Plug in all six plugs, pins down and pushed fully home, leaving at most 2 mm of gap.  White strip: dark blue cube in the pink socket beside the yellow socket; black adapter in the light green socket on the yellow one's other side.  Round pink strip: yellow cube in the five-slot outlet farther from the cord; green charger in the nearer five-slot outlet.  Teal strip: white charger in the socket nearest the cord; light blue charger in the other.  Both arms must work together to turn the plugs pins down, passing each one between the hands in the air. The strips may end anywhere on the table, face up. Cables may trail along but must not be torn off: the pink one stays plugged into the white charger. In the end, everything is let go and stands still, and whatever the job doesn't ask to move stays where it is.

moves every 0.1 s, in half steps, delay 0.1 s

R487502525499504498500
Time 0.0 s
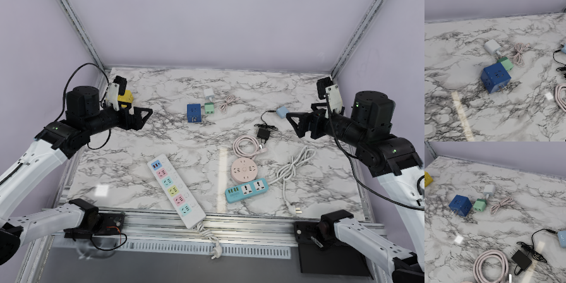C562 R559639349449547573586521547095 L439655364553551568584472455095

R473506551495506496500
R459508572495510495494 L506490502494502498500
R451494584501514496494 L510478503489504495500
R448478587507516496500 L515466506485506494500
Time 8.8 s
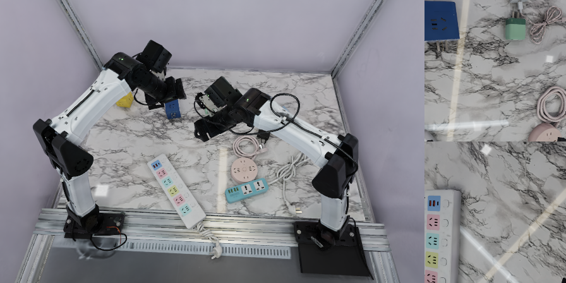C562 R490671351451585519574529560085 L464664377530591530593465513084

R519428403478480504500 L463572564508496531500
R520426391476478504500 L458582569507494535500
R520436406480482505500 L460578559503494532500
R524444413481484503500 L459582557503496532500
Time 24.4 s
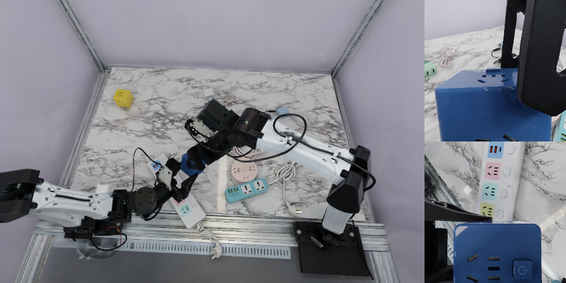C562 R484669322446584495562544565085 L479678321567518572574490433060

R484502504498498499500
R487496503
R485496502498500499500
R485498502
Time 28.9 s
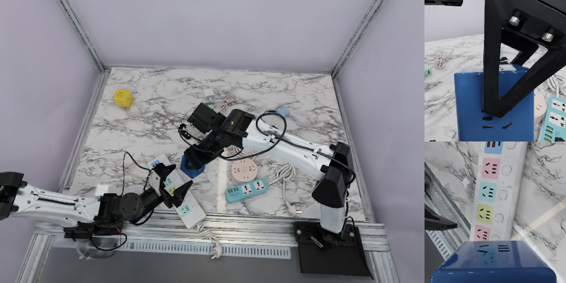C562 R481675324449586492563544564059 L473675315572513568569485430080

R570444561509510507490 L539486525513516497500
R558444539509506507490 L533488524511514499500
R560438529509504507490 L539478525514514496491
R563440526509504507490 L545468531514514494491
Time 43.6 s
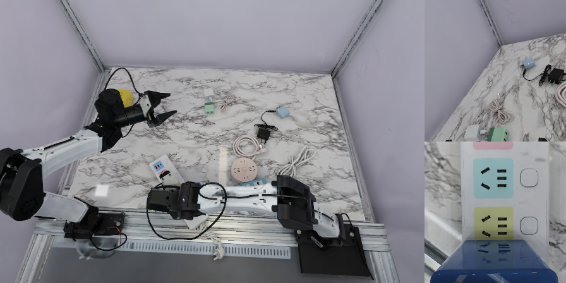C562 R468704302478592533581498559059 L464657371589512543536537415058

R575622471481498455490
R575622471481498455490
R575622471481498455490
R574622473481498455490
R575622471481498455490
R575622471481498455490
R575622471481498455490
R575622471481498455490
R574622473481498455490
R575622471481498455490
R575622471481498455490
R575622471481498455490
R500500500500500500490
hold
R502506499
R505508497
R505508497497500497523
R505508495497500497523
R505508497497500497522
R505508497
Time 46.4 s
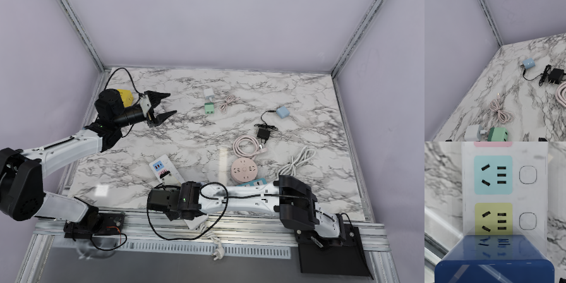C562 R468701301477592533581499559081 L464657371589512543536537415058

R526422491506496516500
R527450528513502512496
R524476563520508510500
R518496590526512510500
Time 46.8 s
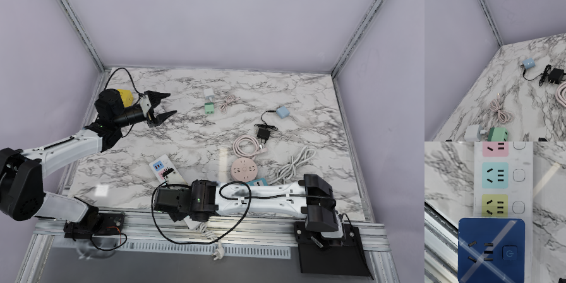C562 R472689299469589534580505560079 L464657371589512543536537415058

R512504584525510507500
R512502591527512506494
R510494590529512508494
R516492600531514509500
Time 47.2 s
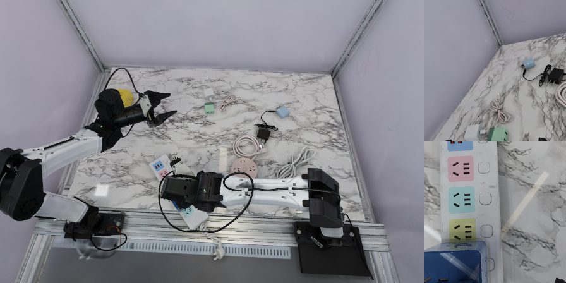C562 R475691310471586543583501556074 L464657371589512543536537415058

R514492585525512507500
R514492591526512505494
R514494591527512506494
R520500599528514504500
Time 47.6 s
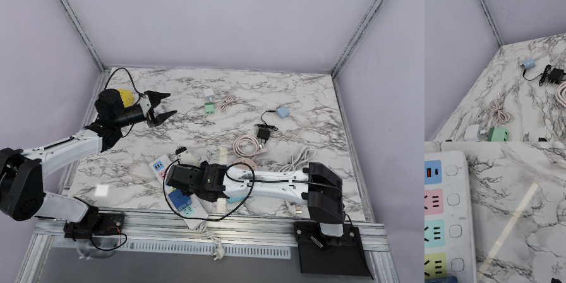C562 R478692322472581552586498550068 L464657371589512543536537415058

R518500584524512503500
R515496587524514505500
R512500591524514505500
R516510600522516504500
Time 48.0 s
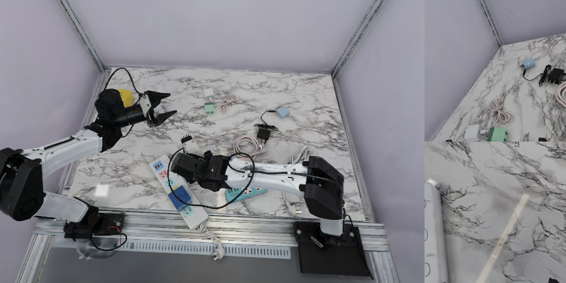C562 R481692333475576560590495544067 L464657371589512543536537415058

R516514583518514501500
R517524588517514499500
R513536587516512496500
R514546597516514496500
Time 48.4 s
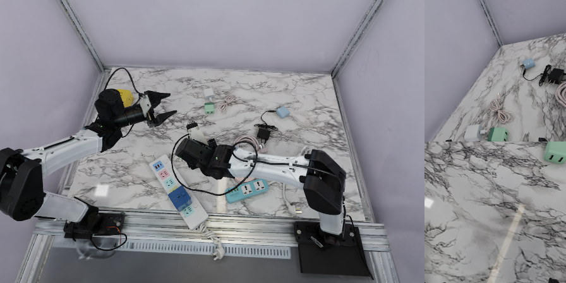C562 R483689345476571566593497537067 L464657371589512543536537415058

R511544580512512495500
R511538586513512497500
R506528589512510501500
R502524602515512504500
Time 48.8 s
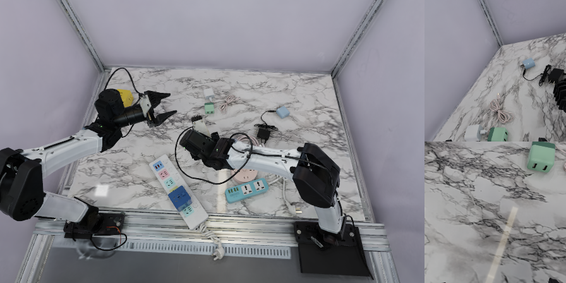C562 R486694355481570569595495532067 L464657371589512543536537415058

R500520587513510504500
R504522588513510504500
R504524588512508503500
R505526601513510506500
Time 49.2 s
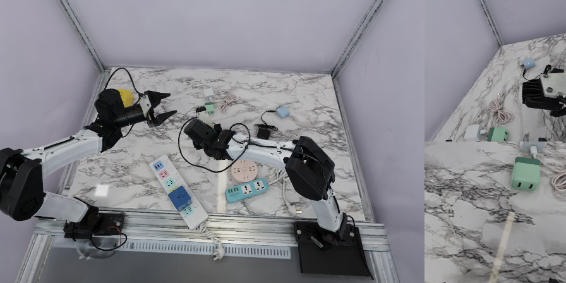C562 R489697368484567572597496526067 L464657371589512543536537415058

R503524584512508503500
R510532584510508503500
R507532577510506503500
R505530578511506505500
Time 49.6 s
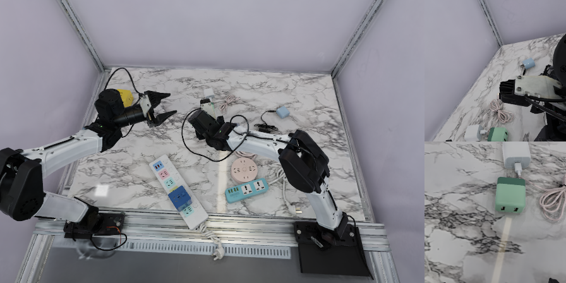C562 R491699379487565575598496520067 L464657371589512543536537415058

R505532572510504503500
R504528559508502502500
R497528549508500502500
R491528539508500502500
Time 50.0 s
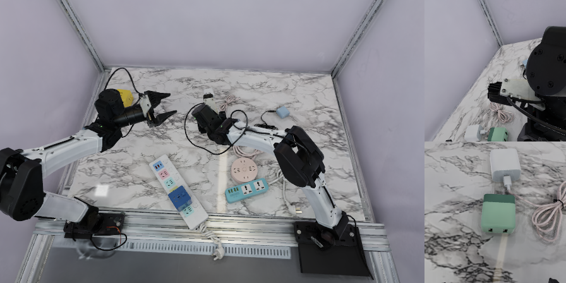C562 R494702387489563577599497516067 L464657371589512543536537415058

R488530536506498502500
R491534533
R497532534
R497530532506500502500
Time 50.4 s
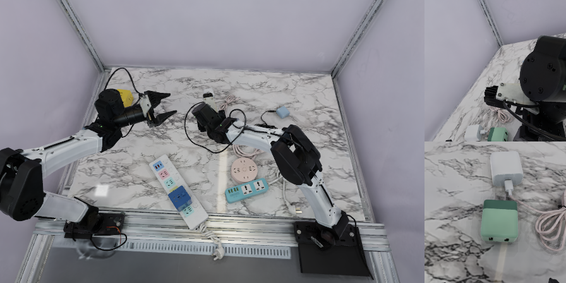C562 R493704390489562578599497517067 L464657371589512543536537415058

R495530534
R493528531
R492524527
R494520521
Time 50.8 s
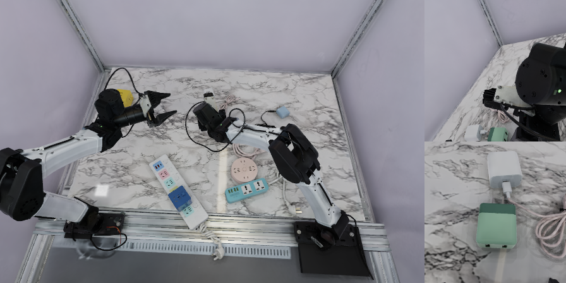C562 R494706392489562578599497516067 L464657371589512543536537415058

R495518519
R495516519
R495518517
R496516515
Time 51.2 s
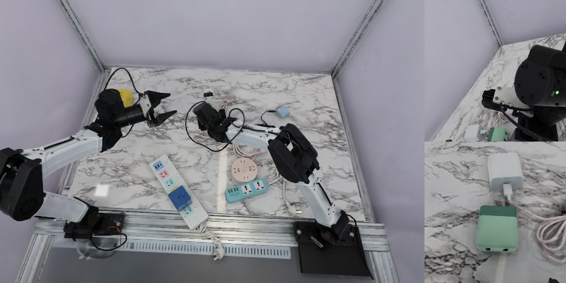C562 R493706394489561579599497516067 L464657371589512543536537415058

R497512510
R496502505
R498494501
R498492501
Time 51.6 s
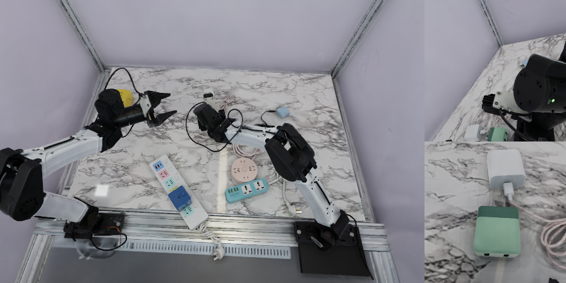C562 R493709395489560579599497516067 L464657371589512543536537415058

R498496499
hold
hold
hold
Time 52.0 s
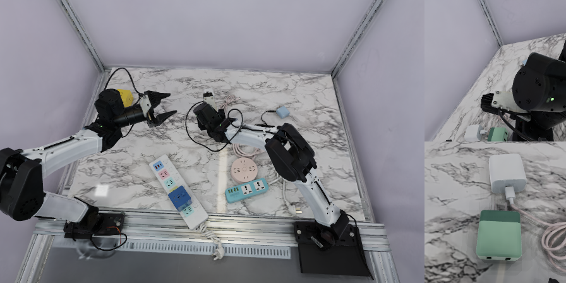C562 R493708395488560579599497517067 L464657371589512543536537415058

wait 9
R507508519499504502500
R511514534501508504500
R511516536503508505500
R513532537501510502500
R510538530499508502500
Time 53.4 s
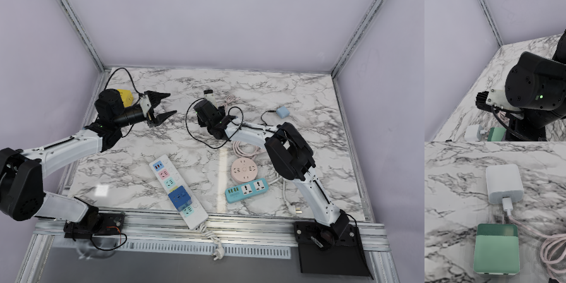C562 R493708399489559580599499515067 L464657371589512543536537415058

R503532528501506502500
R502524523501506502500
R502520523501504502500
R500516523503504505500
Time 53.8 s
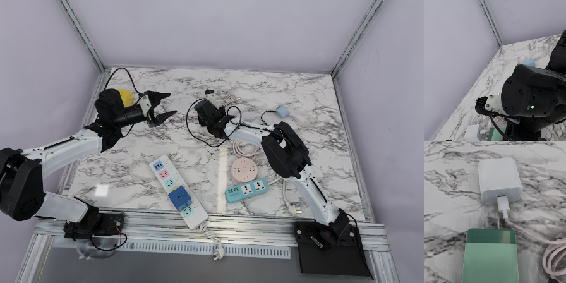C562 R493712402490559580599499513067 L464657371589512543536537415058

R503518519
R500522516
R493520517
R492516514
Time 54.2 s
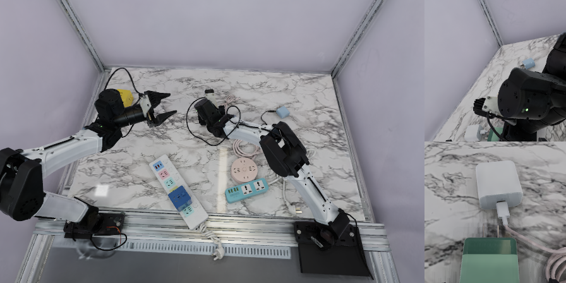C562 R493713404491559580599499512067 L464657371589512543536537415058

R497516510
R501514504
R503514505
R503514505
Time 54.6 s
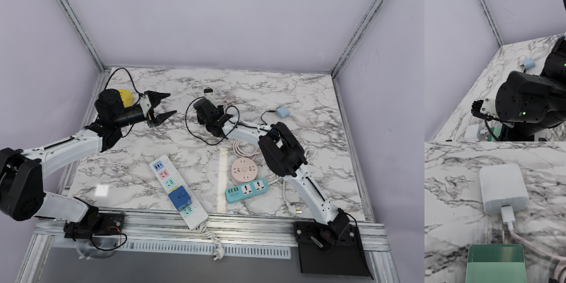C562 R492714405490558581599500512067 L464657371589512543536537415058

R501514504
R503512503
R503508503
hold
hold
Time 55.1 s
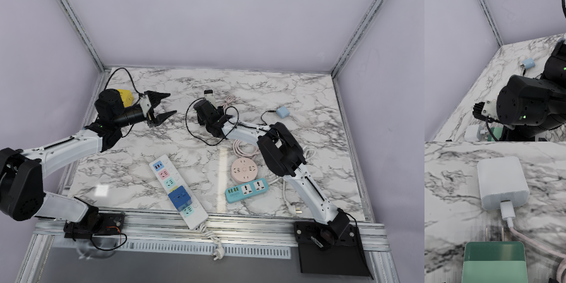C562 R492716406491559581599500511067 L464657371589512543536537415058

hold
hold
hold
hold
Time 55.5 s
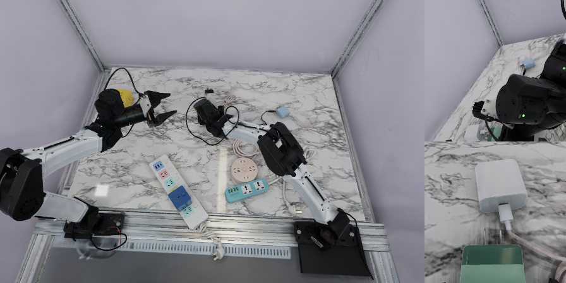C562 R493715406491558581599500511067 L464657371589512543536537415058

hold
hold
R499502498500500500460
R501502498500500500460
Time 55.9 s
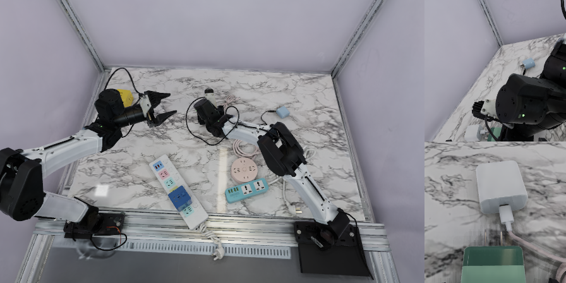C562 R492715406491558581599501511059 L464657371589512543536537415058

R501502498500500500460
R501502498500500500460
R501502498500500500460
R501502498500500500460
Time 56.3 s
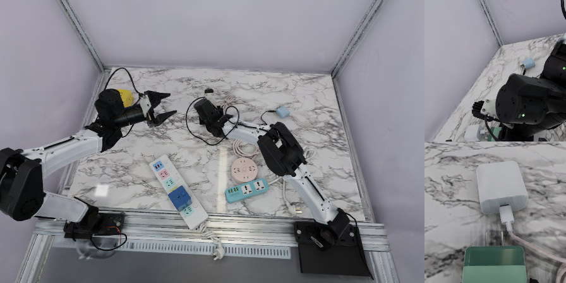C562 R492715406490558581599501511041 L464657371589512543536537415058

R501492496 L504502499506502502500
R501482496 L507504496510504503500
R499452489 L515510490524512505500
R499424481498498499490 L521514483535518508500
R501422482 L519514483531516507500
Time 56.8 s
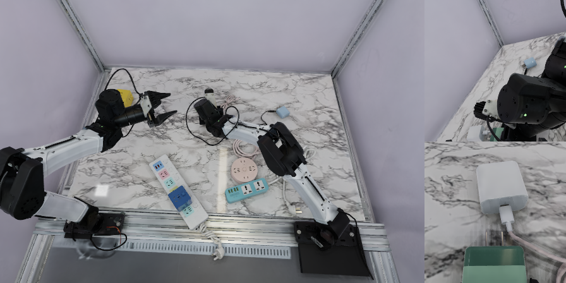C562 R492715406491558581599501511041 L464658371589512543535541416058

R499402468496492499490 L521510477534518505500
R490382456498484501490 L522502473536520504500
R485372442496478501490 L525504470541522503500
R482386451498480501490 L522504473532520503500
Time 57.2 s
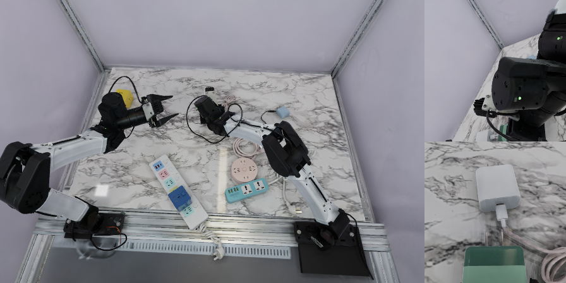C562 R494709403490561579599500513041 L466661371591509540530553421058

R481392443496476499490 L523504471532520503500
R485406434494474498490 L521502469534520503500
R492414419490470493490 L522504465537520502500
R492422433493474496490 L519506468531518502500
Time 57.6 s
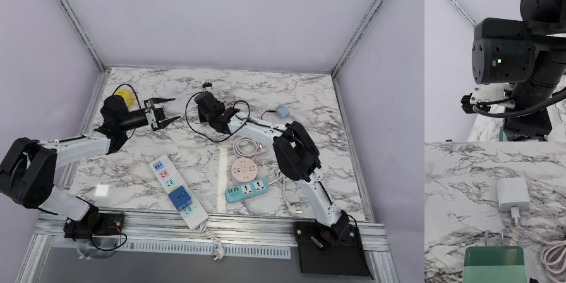C562 R491698397482562577598502521041 L467662369593506536525563426058

R490412431494472498490 L519506468531518502500
R494412424494472498490 L520506466534518503500
R500416411493468496490 L521508462537520502500
R498424427495472496490 L518510466531518502500
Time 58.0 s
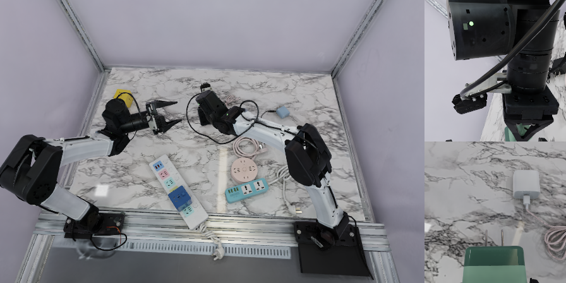C562 R490690387474566570595503532041 L469663366595503531519574435058

R499422423496472499490 L518510466531518502500
R504426420494470498490 L518506466533518501500
R512432406493468496490 L520508460537520502500
R508436421494472498490 L516510465529516502500
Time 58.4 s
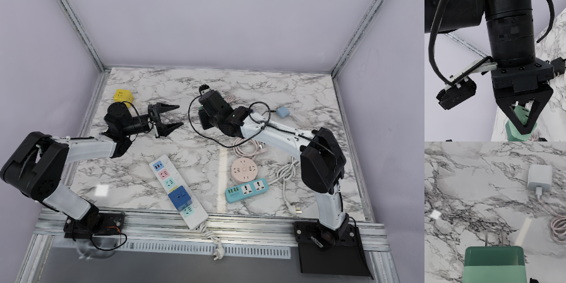C562 R491683378466569565590504543041 L471665363597500525515582444058

R508432419496472499490 L517510463531516500500
R512436414494470498490 L519508464533516501500
R518444405492468498490 L520512460535518500500
R515450419494472498490 L516510465529516500500
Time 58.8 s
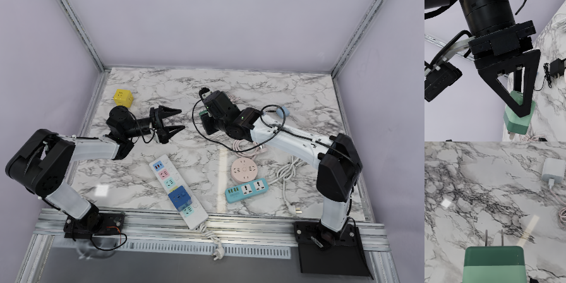C562 R492677367459571558585506553041 L472666360598498520511589455058

R515450425496474499490 L520508464531514500500
R515458433496476499490 L525506463531514500500
R516468434497478497490 L529506464531514500500
R515468440497480497490 L526510468527514501500
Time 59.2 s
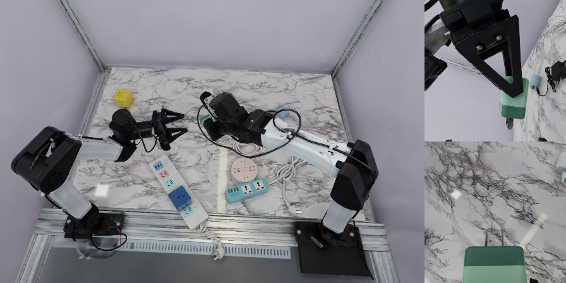C562 R493672359454572552579508560041 L475667357599495515509594467058

R512466449498482499490 L520508474521510500500
R509468459500486500490 L521504479515508500500
R510474465500488500490 L524500482511506499500
R509476467500488500490 L525500484506506500500
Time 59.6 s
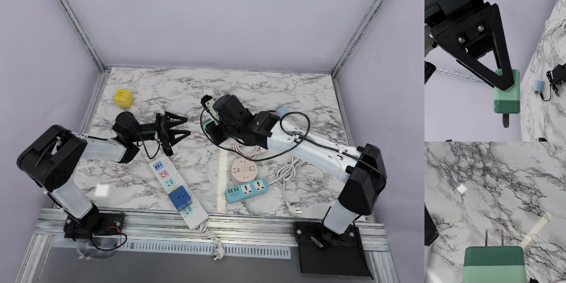C562 R495670354451573548576509564041 L477668354599495511508596475058

R509476467500488500490 L526498489504504499500
R509474467500488500490 L526496495
R509472469502490501490 L525492499
R508474473502490501490 L522490504
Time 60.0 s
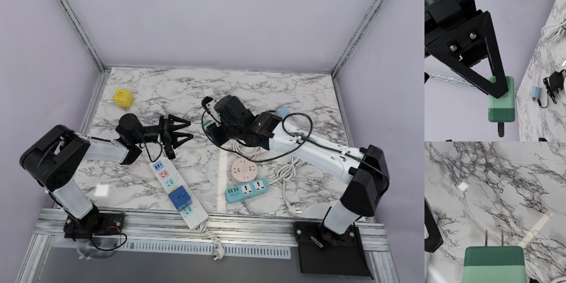C562 R495670353451574547575509565041 L480669352600495508507596475058

R507476475502492499490 L517488507
R506478479502492499490 L513488506
R505478481502494499490 L511490505
R505476481502494501490 L511490505
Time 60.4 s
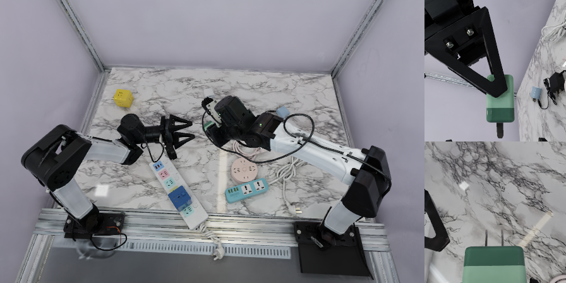C562 R495670352450574546574509566041 L481670352600495508507597475058

R505476483502494501490 L512490503
R505482489 L510490503
R503492497 L506494502
hold
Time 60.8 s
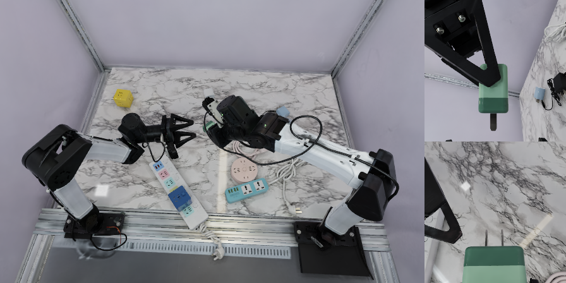C562 R496666349449573546573508568041 L482668352600494508508597476058

R498508501
R498506501
R497504503
R497506503
R497504503
R497504503
R497504503
R497504503
R497504503
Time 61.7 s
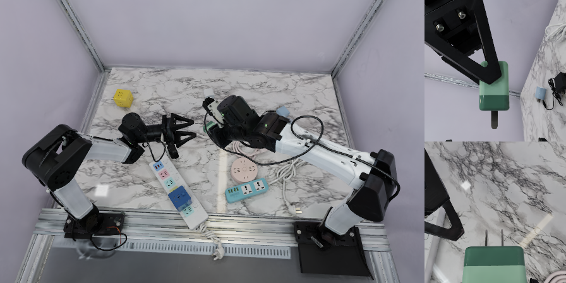C562 R496666349449573545572508569041 L482668352599494508508597477058

R497504503
R497504503
hold
hold
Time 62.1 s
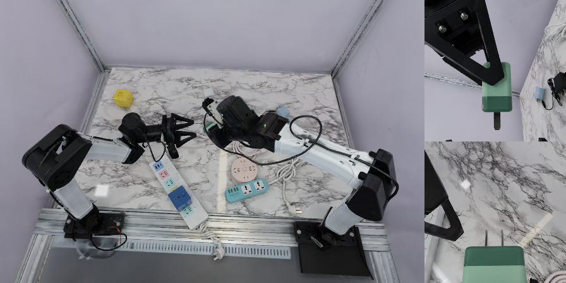C562 R496667349449574545572508569041 L482668352599494508508597477058

R499496502
R499494502
R499494502
R499494502 L513498499501502498500
R499494502 L528498497501504496500
R499496502 L534500497501506496500
R499494502 L535500495501506496500
